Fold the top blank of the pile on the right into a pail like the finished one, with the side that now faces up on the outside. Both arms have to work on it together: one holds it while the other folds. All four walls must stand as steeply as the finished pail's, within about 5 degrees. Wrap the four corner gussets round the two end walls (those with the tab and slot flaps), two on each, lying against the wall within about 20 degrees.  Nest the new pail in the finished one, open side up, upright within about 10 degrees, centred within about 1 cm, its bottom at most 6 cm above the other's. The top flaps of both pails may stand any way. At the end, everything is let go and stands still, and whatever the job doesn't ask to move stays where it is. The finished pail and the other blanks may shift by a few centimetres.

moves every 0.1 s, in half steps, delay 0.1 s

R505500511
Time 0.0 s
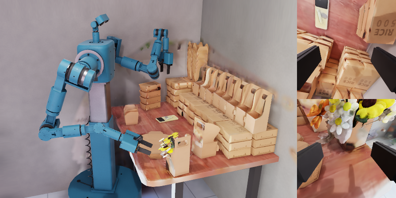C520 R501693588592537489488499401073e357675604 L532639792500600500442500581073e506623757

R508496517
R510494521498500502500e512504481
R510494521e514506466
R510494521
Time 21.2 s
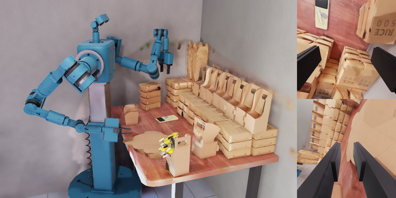C520 R470695647595518525493592462018e330647630 L532639792500600500442500581073e506623757

R472502499512504497500
R472502499512504497500
R478502500508504499500
R478504500508504499500
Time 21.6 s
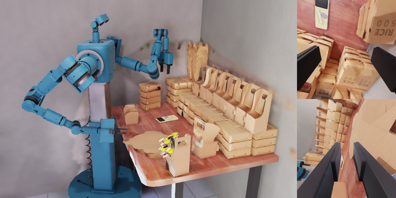C520 R464695647596514523494595470018e327643631 L532639792500600500442500581073e506623757

R476506499512504497500e492496481
R474510499514504496500e491498475
R472508501514502496500
R478506498510502497500
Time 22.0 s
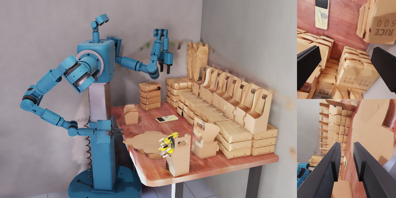C520 R459696647597509521495598480018e326641630 L532639792500600500442500581073e506623757

R486516498508502497500
R492522499508504499500
R494520499508504499500
R494520499508502497500e505518473
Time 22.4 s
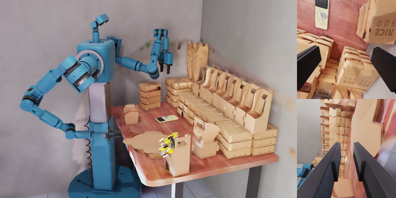C520 R455700647598506519496599486018e326642629 L532639792500600500442500581073e506623757

R496518498506502497500e504520467
R496514500506500499500
R496512500
R496510500504500498500
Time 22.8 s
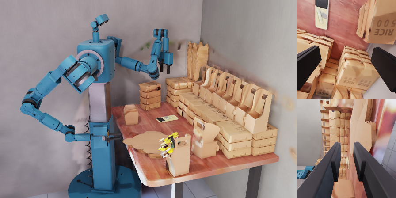C520 R454704646598504518497600491018e328645626 L532639792500600500442500581073e506623757

R496510498504502498500
R498512498504502500500
R498510500e504512481
R498508500504500500500e504512477
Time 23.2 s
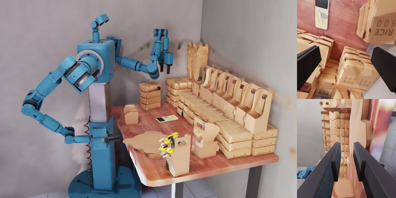C520 R453706646599503517498600494018e329647625 L532639792500600500442500581073e506623757

R498506500
R498508500502502498500
R498506500
R498506500502500500500e502506484
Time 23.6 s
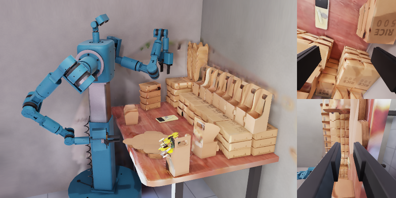C520 R453707646599501516499600496018e329649622 L532639792500600500442500581073e506623757

R498506500e502508480
R498504500502500500500
R498504500
R498504500
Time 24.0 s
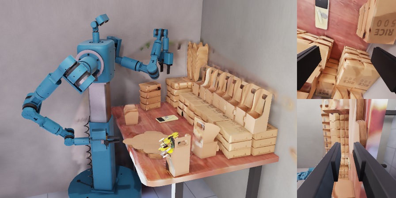C520 R452709646599501516499600498018e330650620 L532639792500600500442500581073e506623757

R500504500502500500500
R500504500
R498504500502500500500e504508485
R498504498e504508483
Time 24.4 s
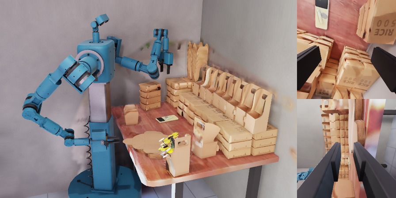C520 R452709646599501515499600499018e331651620 L532639792500600500442500581073e506623757

R498504500502500498500
R500504500
R500506500
hold
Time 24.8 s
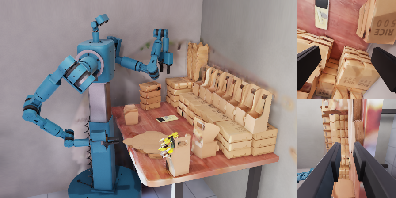C520 R452710646599500515500600500018e331652618 L532639792500600500442500581073e506623757

hold
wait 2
R504504504
R511510507
R513510507
